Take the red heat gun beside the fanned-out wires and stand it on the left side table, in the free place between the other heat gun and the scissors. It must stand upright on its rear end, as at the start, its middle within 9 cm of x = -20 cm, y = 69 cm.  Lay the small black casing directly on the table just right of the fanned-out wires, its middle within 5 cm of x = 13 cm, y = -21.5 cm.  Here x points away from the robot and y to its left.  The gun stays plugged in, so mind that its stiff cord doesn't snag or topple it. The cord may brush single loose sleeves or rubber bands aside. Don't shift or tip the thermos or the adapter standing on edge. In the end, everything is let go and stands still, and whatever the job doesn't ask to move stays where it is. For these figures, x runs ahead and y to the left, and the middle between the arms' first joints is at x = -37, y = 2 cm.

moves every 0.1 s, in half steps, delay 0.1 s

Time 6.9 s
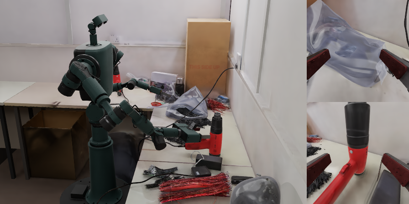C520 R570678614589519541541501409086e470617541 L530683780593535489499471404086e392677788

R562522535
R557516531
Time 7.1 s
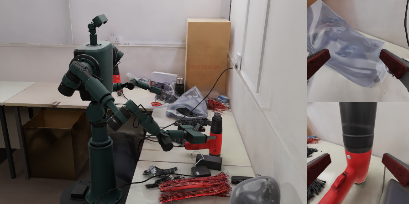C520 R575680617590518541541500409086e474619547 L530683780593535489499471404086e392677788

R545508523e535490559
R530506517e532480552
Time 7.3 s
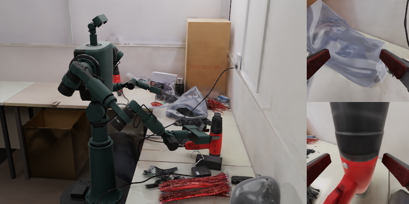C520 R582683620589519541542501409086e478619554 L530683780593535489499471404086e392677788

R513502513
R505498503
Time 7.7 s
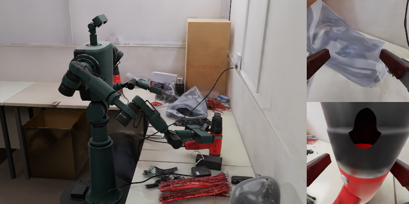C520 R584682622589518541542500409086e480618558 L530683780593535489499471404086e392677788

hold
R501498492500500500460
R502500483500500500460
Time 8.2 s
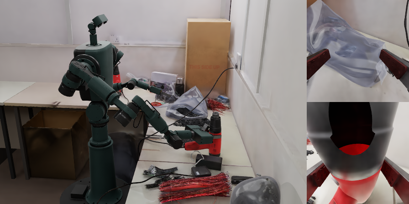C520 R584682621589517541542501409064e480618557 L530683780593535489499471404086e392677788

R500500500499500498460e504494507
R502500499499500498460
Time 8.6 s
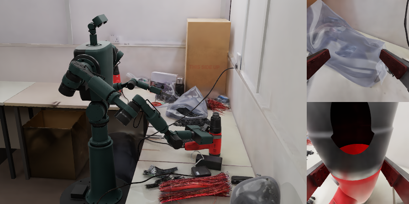C520 R584682621589517541542501409064e480617558 L530683780593535489499471404086e392677788

hold
hold
R496482501 L496488495503504497500
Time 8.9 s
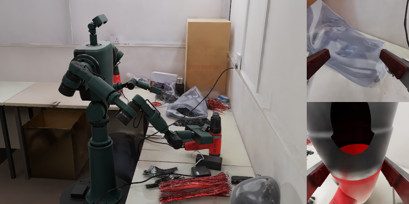C520 R584682621589517541542501409064e480617558 L530683780593535489499471404086e392677788

R490466500 L495478491505508496500
R473446504 L492462484508514494500
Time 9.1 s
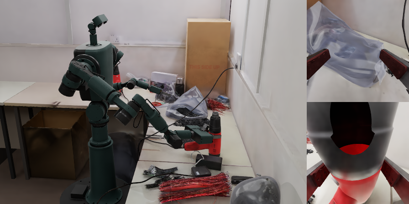C520 R583681620589518541542499409064e480615556 L530681780593534488497471404086e392677789

R459426510503498500490 L489448478511518491500
R433440516504492502490e484440461 L486436470514524489500
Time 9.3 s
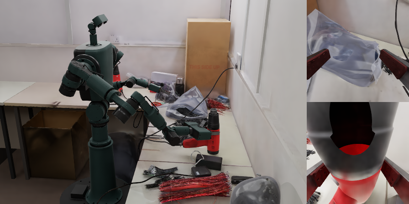C520 R579672621589518542543498410064e478609552 L529675777594531482489476403086e392676796

R411464521503488500490e481454464 L482426466517528486500
R399480528503486500490 L480426454516530485500
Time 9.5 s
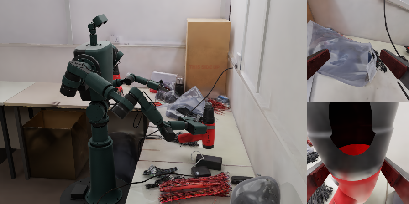C520 R569669624587518546547498412064e476604548 L527667773593527474478483404086e393675804

R399490528503484500490 L480430447514532486500
R399496531501484502490 L479440437513534487500
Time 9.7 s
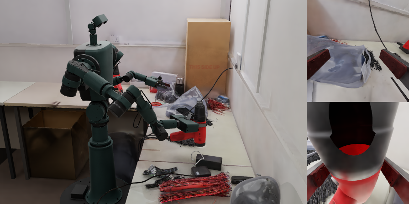C520 R561668626585518550551498414064e475602545 L525661769591525467469488406086e395675810

R399496534501484502490 L479448427511536488500
R404496547503484500490 L480458418508536491500
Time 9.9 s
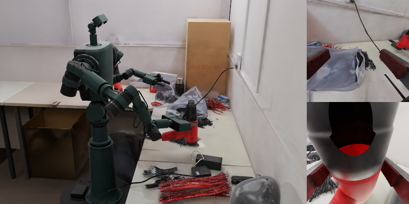C520 R547668630581519556558498418064e472601542 L523654760586522454453495412086e401673820

R412496559503482500490 L480466413505536493500
R423496573504482502490 L481480407503534495500
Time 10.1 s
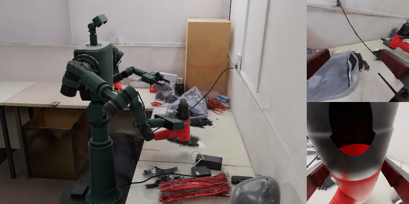C520 R538667636577518561563498422064e472602542 L520650750579521443442498419086e409673825

R433496583501482502490 L480490403502534496500
R445498594501480502490 L481494401500532497500e589492530
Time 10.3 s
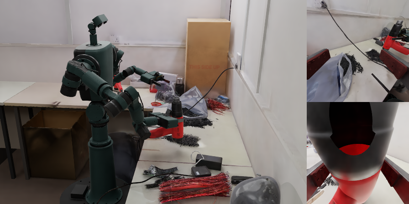C520 R532667643574519565567498425064e473603543 L519649743574520436434499425086e415672828

R457498599504480502490 L483496403499532498500e596490522
R471498607504482502490 L484498407500532497500
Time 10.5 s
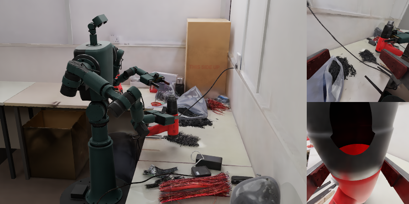C520 R526667655567518572573498432064e477605549 L516649729563520425424499435086e427672830

R481498606501484502490 L486496413500528497500
R486496599501484502490 L488496422499526498500
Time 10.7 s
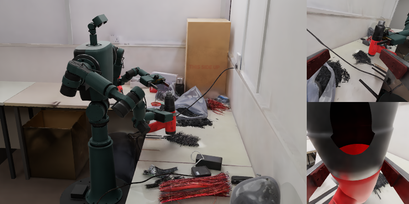C520 R525667664564519575576498435064e480606554 L515649722557519420419499442086e434671831

R489496591501486502490 L488496432499522498500
R492496576503488500490 L491496445499518498500
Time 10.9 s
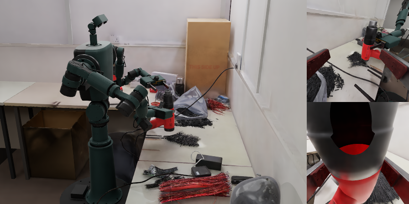C520 R523667674559519578580498440064e483607561 L513649714549519415414500450086e442671830

R494498565503490500490 L493496454499516498500
R494498546501494502490 L493498467500510500500
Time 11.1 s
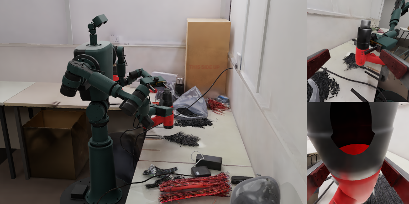C520 R522667683555518581583498444064e485608567 L512649708543518411410500457086e448670829

R495498532503496503490 L495498475500506500500
R498498517 L497498487
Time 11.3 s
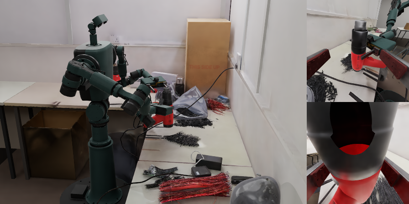C520 R522667686554519582584498445064e485609569 L512649706541519411409500458086e450669828

R501498504
hold
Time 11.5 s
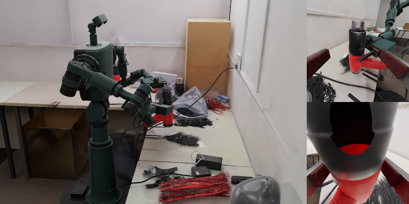C520 R522667687553518582584498446064e486609570 L512649705540519410409500459086e451669827

hold
hold
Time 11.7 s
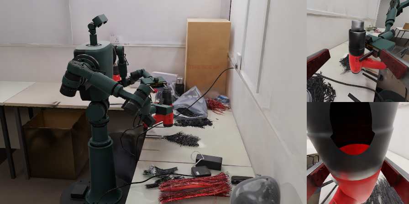C520 R522667687553518582584498446064e486609570 L512649705540519410409500459086e451669827

hold
hold
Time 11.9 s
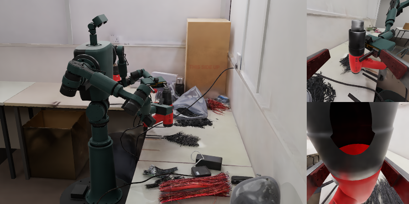C520 R522667687553518582584499446064e486609570 L512649705540519410409500459086e451669827

hold
hold
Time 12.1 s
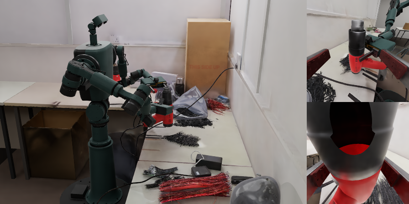C520 R522667687553518582584499446064e486609570 L512649705540519410409500459086e452670827

hold
L509504482
L515506465500500497500
L523504445
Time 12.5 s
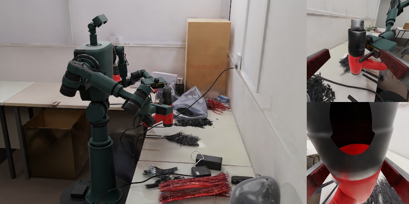C520 R522667687553518582584499446064e486609570 L513650702540518410409500459086e453670825

L528506430500500497500
L528504433502500496500
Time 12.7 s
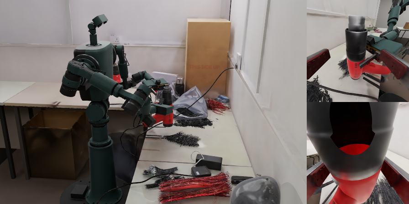C520 R522667687554518582584499446064e486609570 L515651696540518410409501459086e456672818

L526504440e515520423
L520502455e502518436
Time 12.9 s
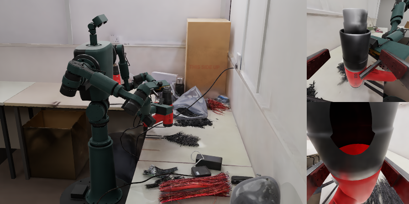C520 R522667687554518582584499446064e486609570 L519651687540518410409504460086e459675809

L513498466
L506500485
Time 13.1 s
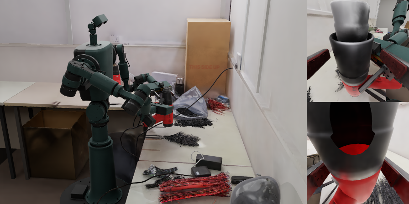C520 R522667687554518582584499446064e486609570 L520652684540518410409503459086e459676804

L502500496
hold
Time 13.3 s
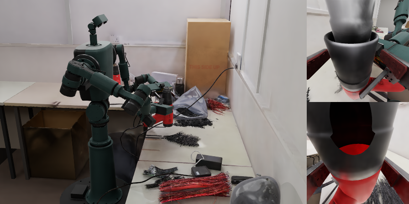C520 R522667687554518582584499446064e486609570 L520652683540518410409503459086e459676803

hold
L500500500500500497460
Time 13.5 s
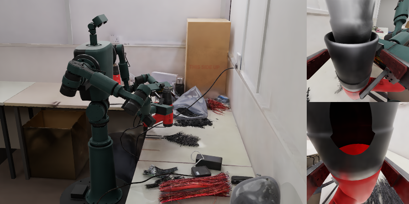C520 R522667687554518582584499446064e486609570 L520652683540518410409503459086e460676803

L500500500500500497460
L500500500500500500460
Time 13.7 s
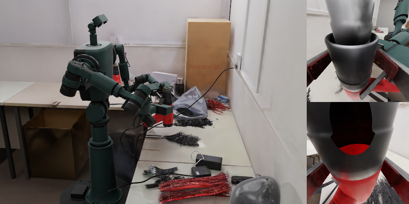C520 R522667687553518583584499446064e486609570 L521652683541518410409504459058e460676803

L500500500500500500460
L500500500500500500460
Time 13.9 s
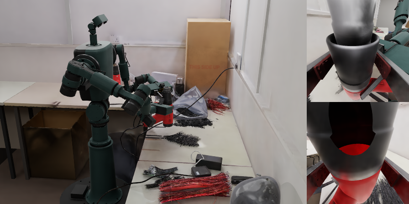C520 R522667687553518583584499446064e486609570 L521652683541518410409504459058e460676803

L500500500500500500460
hold
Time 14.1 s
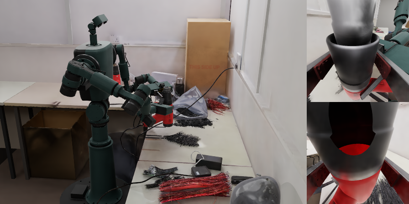C520 R522667687553518583584499446064e486609570 L521652683541518410409504459058e460676803

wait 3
R500500500500500500523
R500500500500500500523
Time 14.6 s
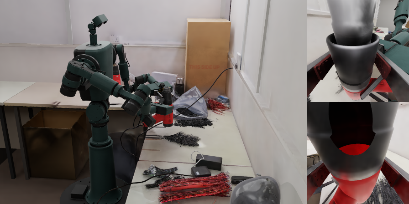C520 R522667687554518582584499446067e486609570 L521652683541518410409504459058e459676803

R500500500499500498517
hold
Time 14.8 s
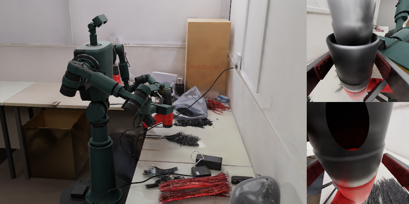C520 R522666687554518582584500445086e486609570 L520653683540520411409504460058e459676803

hold
hold
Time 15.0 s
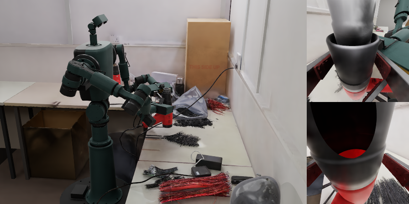C520 R522666688554518583584500445086e486609569 L520653683540519410409503460058e459676803

R490498485
R480494470
R476492439498502501500
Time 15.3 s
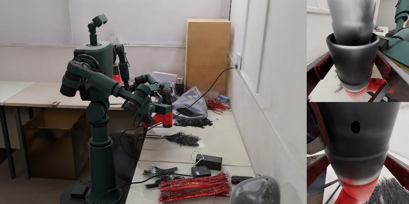C520 R520665686553517583584500446086e485608568 L520653683540519410409503460058e459676803

R474488418497504503500
R492490398494512505500 L494498518e479508499
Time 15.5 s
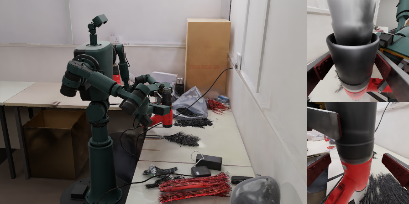C520 R517665679554518582584500445086e483606562 L520653683540519410409503460058e459676803

R510496386492518509500 L489496534e468510511
R529500391492522512500 L483498558500496503490
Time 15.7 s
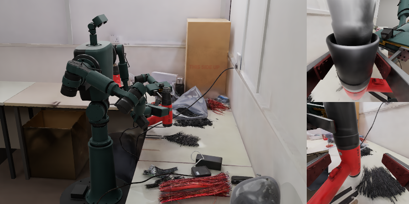C520 R517664668557522579581501441086e480602554 L520652685540519410409504460058e457677804

R549504395487526513500 L478494580
R554506402487528513500 L473496600500494503490
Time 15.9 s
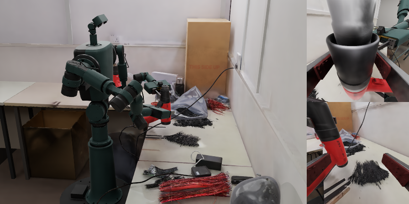C520 R521664656563527573575502434086e476597548 L517651692542518411409503458058e452677809

R557506402489528514500 L469494613500492503490
R558508401489526514500 L471494619500492503490
